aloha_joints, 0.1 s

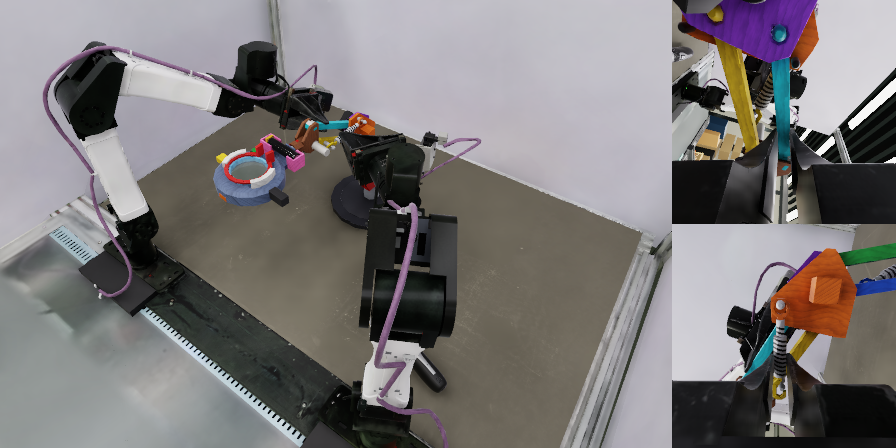R joints 30 87 43 49 -24 84, 334 -1 274, 59 80 6, 14 -2 -99, 12. L joints -15 91 60 18 68 -102, 313 43 299, 11 -99 -8, 42 -3 91, 11. Camera -230 -399 776, 54 42 -73, 60 -80 -1
[-0.265, 1.580, 1.040, 0.322, 1.182, -1.783, 0.13, 0.517, 1.523, 0.744, 0.863, -0.412, 1.461, 0.14]

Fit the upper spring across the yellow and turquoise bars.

[-0.265, 1.580, 1.040, 0.322, 1.182, -1.783, 0.00, 0.517, 1.527, 0.754, 0.855, -0.402, 1.454, 0.00]
